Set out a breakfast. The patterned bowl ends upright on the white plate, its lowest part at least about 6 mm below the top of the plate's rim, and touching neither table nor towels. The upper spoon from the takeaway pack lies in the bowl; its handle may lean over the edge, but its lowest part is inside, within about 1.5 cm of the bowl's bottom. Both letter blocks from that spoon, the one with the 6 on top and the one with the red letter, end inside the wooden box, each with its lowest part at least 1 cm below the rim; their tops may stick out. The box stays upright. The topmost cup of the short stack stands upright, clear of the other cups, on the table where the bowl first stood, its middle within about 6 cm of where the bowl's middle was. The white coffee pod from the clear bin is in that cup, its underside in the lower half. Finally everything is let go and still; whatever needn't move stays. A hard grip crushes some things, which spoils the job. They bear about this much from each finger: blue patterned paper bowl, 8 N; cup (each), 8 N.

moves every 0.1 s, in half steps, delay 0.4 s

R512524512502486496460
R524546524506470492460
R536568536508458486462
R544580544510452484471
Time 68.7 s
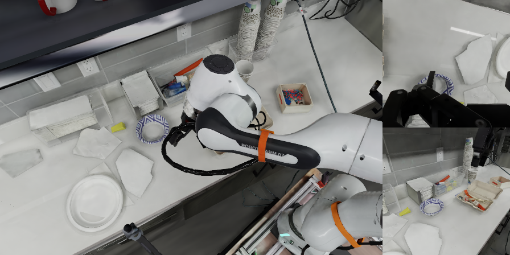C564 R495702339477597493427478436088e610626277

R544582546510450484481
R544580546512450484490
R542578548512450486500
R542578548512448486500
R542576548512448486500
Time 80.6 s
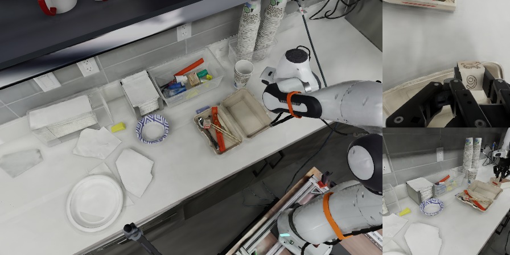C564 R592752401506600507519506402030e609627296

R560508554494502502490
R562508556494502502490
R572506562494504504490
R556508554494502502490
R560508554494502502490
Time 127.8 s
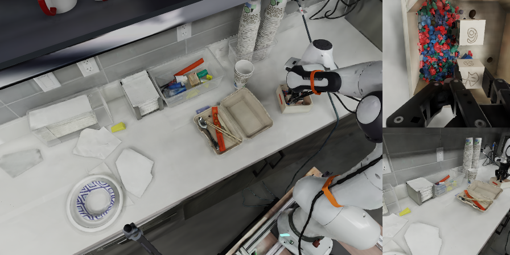C564 R619770424499600500509500400030e628640324

R500504500
hold
hold
hold
hold
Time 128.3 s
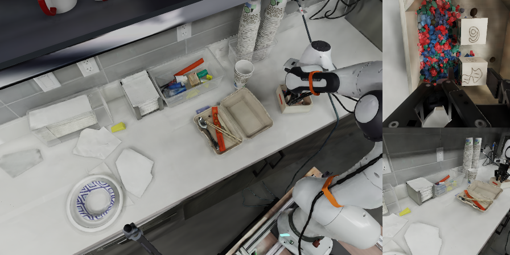C564 R619772424500600501507501400045e628641325

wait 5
R498452502
R492406504500502500500
R470370514498512500500
R448350518496520500500
R420358528496526502500
R400374537496532504500
R396410539496530504500
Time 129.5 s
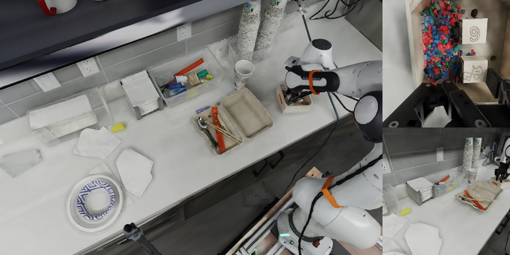C564 R619767425500600502505502400045e626639324

R400440539494528506500
R406460539494526508500
R434480530494518508500
R436488536492518508500
R434490542492518506500
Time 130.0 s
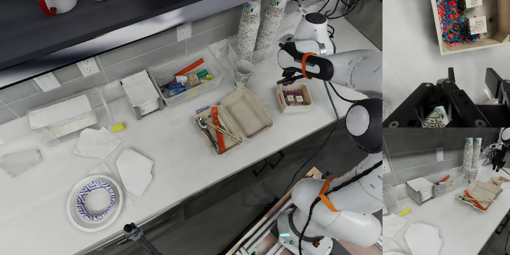C564 R605744432503600504489504401045e618635319

R422488548492520504500
R440492540494514504500
R436496542494516504500
R436500544494518504500
R430500548494520502500
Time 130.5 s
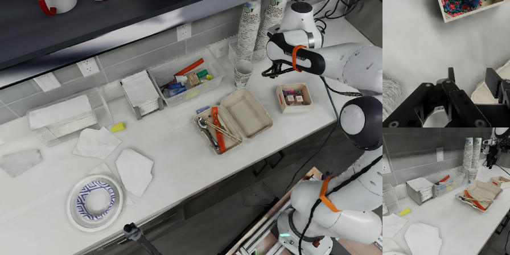C564 R591738437502600503476504403045e615637323

R442502540492516502500
R448504536492514502500
R456506534492512502500
R462508532494510502500
R468508528494510502500
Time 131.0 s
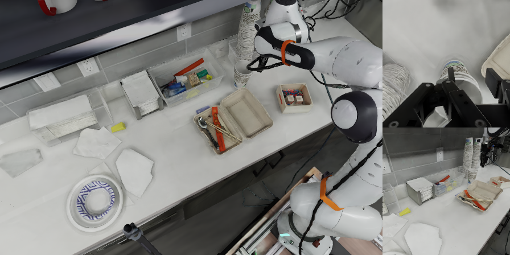C564 R578737444501600504466504406045e613641330

R474508524494508502500
R480508520494506500500
R484506518494506500500
R484506516494506500500
R484506514494506500500
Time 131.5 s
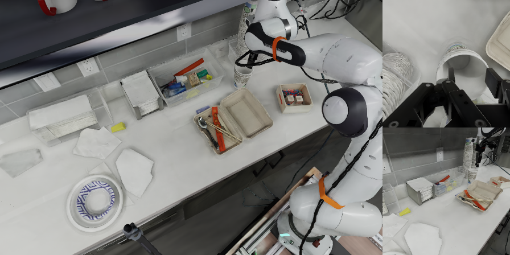C564 R569737448500600503459503409045e610646336

R486508514494504500500
R490508510492504500500
R496508508492502500500
R502506506494502500500
R504506506494502500500
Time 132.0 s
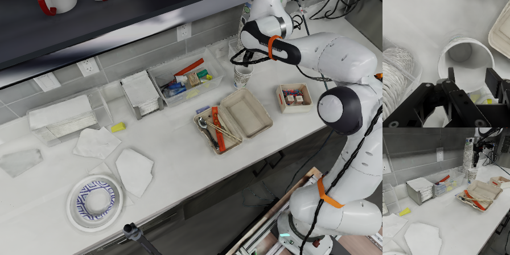C564 R565737451500600504456503410045e609648339

R504506504494500500500
R504506502494500500500
R502506502
R500504502
hold
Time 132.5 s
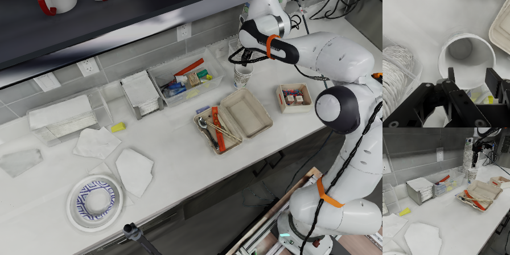C564 R564737452501600503455503411045e608650340

hold
hold
hold
hold
hold
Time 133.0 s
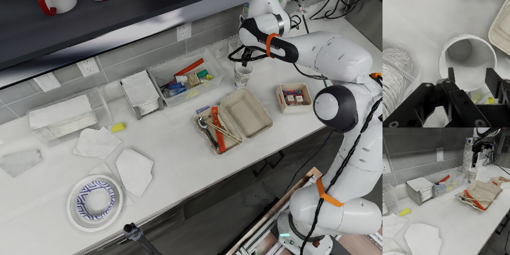C564 R564738452500600500454500411045e608651342

hold
R502518496
R500532494
R498540494
R496544496
R496542498
R496536500
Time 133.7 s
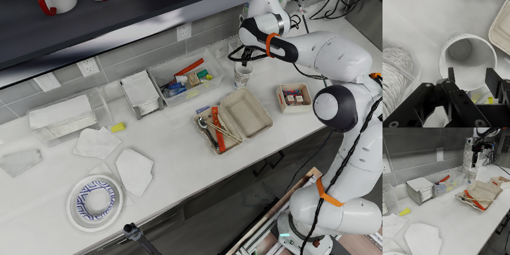C564 R564739452500600500455500411045e608652342

R496530500
R496526500
R496526500
R496526500
R498524502
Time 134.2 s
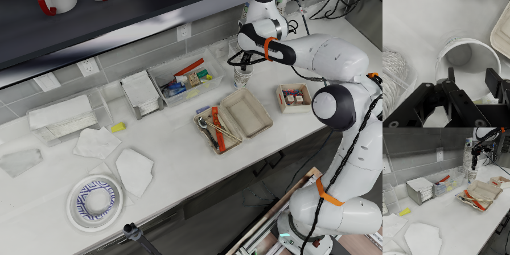C564 R564745451501600499456499410045e608653343

R498518502504502502507
R496512502504502502507
R496508502504502502505
R496508500
R496508500
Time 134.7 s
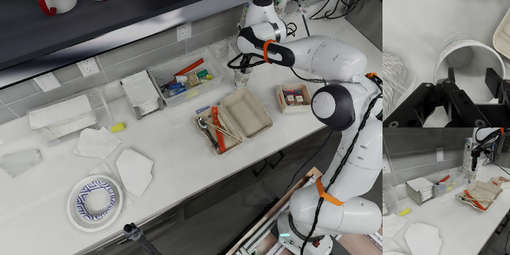C564 R564748451501600499456499410046e608654344

R498506498
hold
hold
R502496498
R504494498
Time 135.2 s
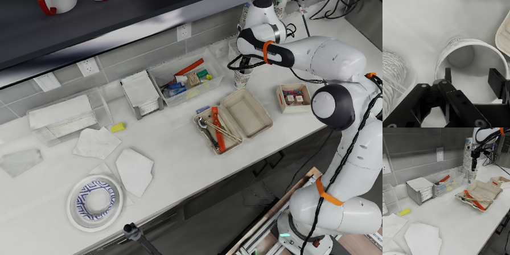C564 R564750451500600500456500410052e608654344

R504494496
R504496496
R502496496
hold
hold
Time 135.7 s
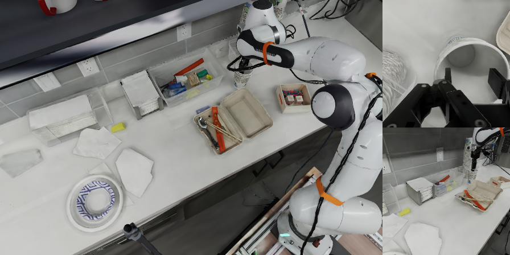C564 R564750451500600500455500411052e608654344

hold
R498508500
R498514500
R498518502
R498522502
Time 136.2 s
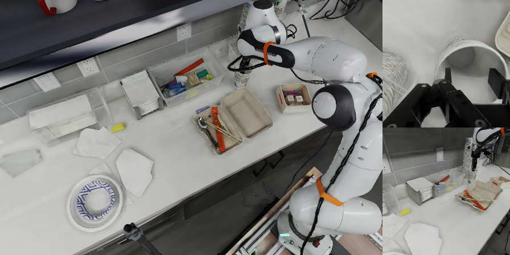C564 R564750451500600500455501411052e608653343

R498524504
R498528504
R500526504
R500524504
R498522504
R498522502
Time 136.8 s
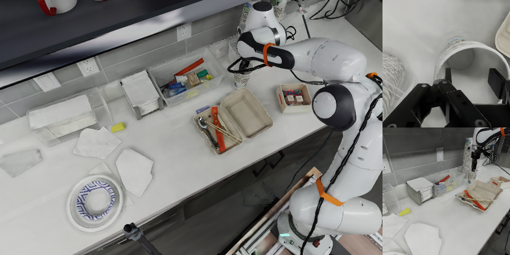C564 R564751450500600501455501411052e608653343

R498520504
R498520504
R498520504
R498518502
R498518502
R498516502
R498516502
R498516502
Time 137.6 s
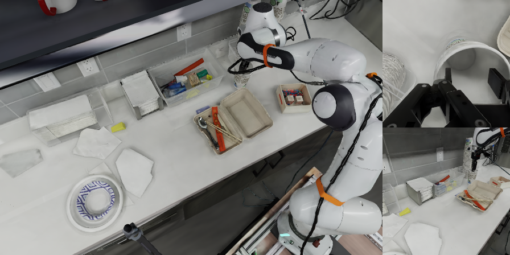C564 R564752451500600501455501411052e608653343

R498516502
R498516502
R498514502
R498514502
R498514502
R498514502
R498514502
R498472502
R498430502
R498388502
R496350500
R492326496
R490318492
R488364490
R488412490496496504500
R488454490496494506500
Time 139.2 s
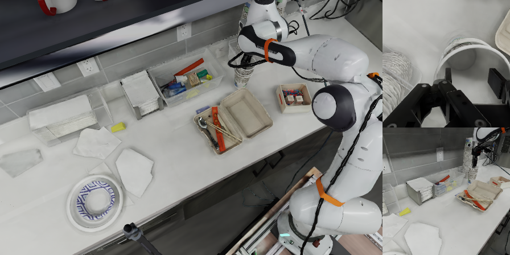C564 R565742452502600501454502411052e608652342

R488476490496494506500
R490478492496494506500
R490478492496494506500
R492478494496496504500
R494480496
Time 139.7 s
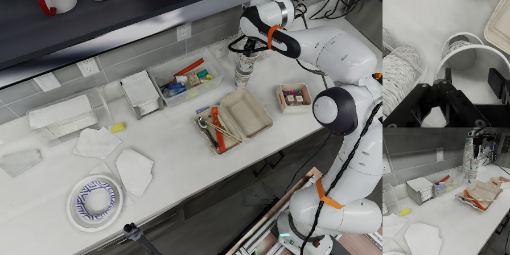C564 R565725452503600502453503412052e606648339

R496486498
R496494498
hold
hold
hold
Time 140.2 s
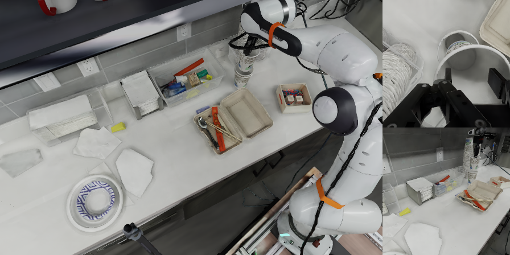C564 R564723451501600500455501411052e606648339

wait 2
R476500484
R450500468
R430498452
R446498458
R446496452
R446494450504506498500
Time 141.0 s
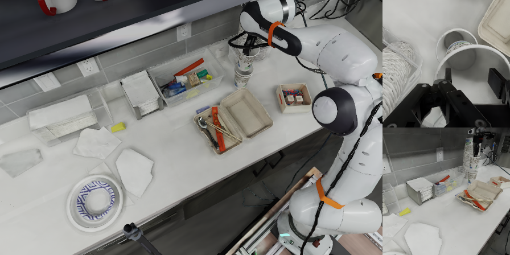C564 R562722451500600500456500410052e605648339

R438496444504506498500
R454496458504506498500
R452500458504502498500
R446504456504500500500
R436506450506498500500
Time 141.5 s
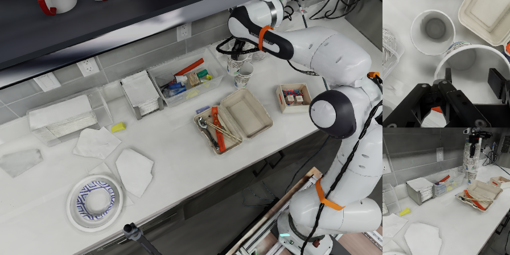C564 R549722443500600498457498410052e602647337

R452506462
R450506460506496498500
R446508458506494498500
R436512452506490500500
R452510464506494500500
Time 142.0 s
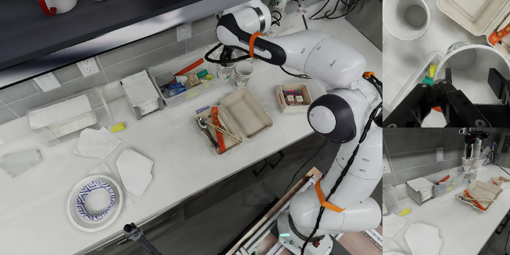C564 R537722435500600498460498409052e598645334

R452510462506494500500
R448510460506492500500
R438512454506490500500
R452510464506494498500
R450510464506492498500
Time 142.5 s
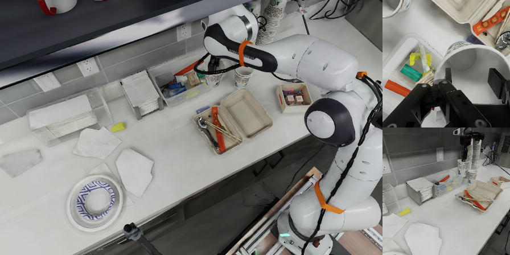C564 R525724427500600498466498406052e595644332

R446510464506492498500
R436514460508490500500
R452512472508492500500
R448516472508492498500
R444516470508492498500
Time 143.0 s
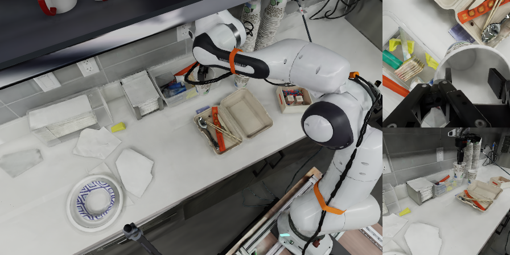C564 R514725419500600497474497404052e592643330

R432520466508490498500
R446518478508492500500
R442522478508492500500
R440524478508490500500
R430528472506488500500
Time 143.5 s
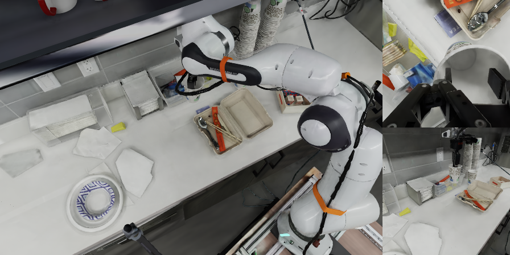C564 R503727410500600497482497402052e588643329

R442522482506492500500
R438526482506492500500
R432528482508490502500
R422534478508488502500
R438528486506492502500
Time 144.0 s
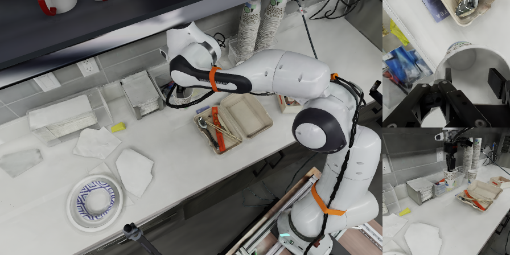C564 R492730402500600497491497400052e584645329

R436530484506492502500
R434534484506492502500
R424540480506490502500
R438534488506492502500
R436538486506492502500
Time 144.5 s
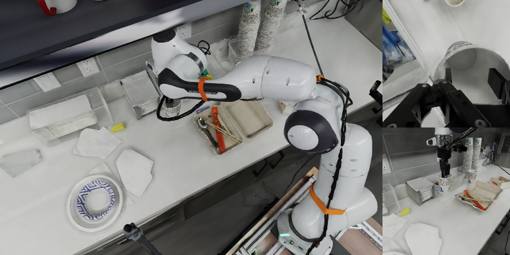C564 R481735394501600498499498400052e579648330

R432542486506490502500
R428546484506490502500
R440538490506492502500
R448544498508494502500
R458546506508496502500
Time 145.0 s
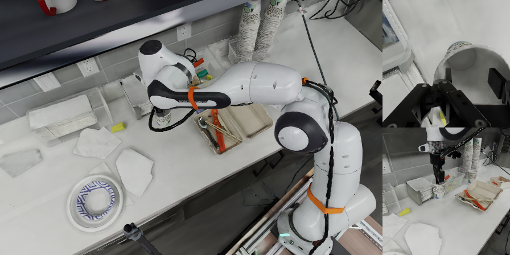C564 R471741387501600497507497400052e573652331

R466546510508498502500
R470542510508498502500
R476538514508500502500
R480532516508502502500
R484528518508502502500
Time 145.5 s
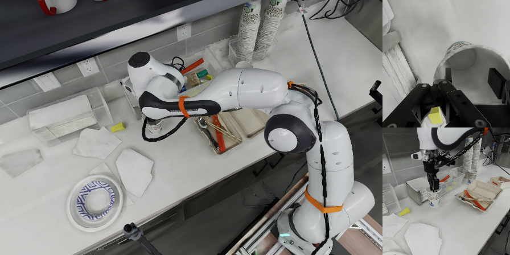C564 R462748382501600497514497401052e568658333

R486526518508502502500
R488526518508504502500
R488526518508504502500
R488524518508504502500
R490518516508502502500
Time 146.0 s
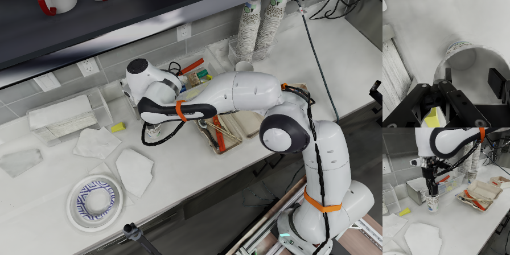C564 R460754381501600497516497401052e565661334

R490512516510502502500
R490508516510502502500
R492506516510502500500
R494508514508504500500
R494506512506504500500
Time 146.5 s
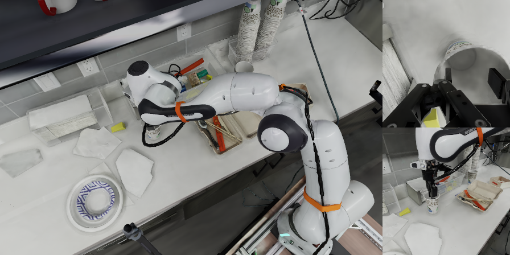C564 R459757381500600496516496401052e565662335

R496504508
R496502504
hold
hold
R500500502500500500490
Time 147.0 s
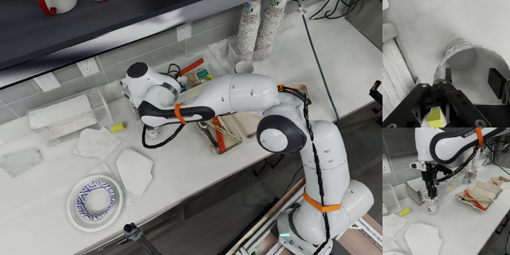C564 R459758383500600500515499401052e564662334

R500500502500500500490
R500500500500500500492
hold
hold
hold
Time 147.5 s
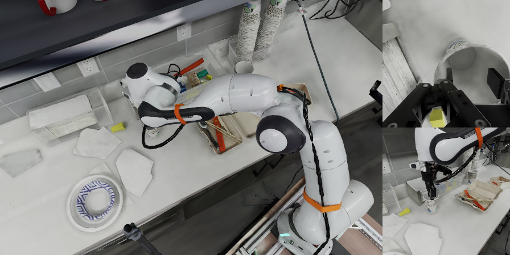C564 R458758383500600500514500401045e564662334

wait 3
R502456504
R504414508
R518412532502498500507
R534424550504494500507
R544448560504490500505
R554472570502488498500
R558486578504488498500
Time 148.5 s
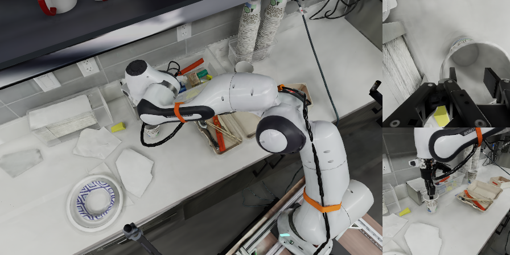C564 R457754386499600502513502401042e564662334

R556490578504488498500
R552490580506486500500
R548490582506486502500
R544490584506486502500
R542492586508486502500
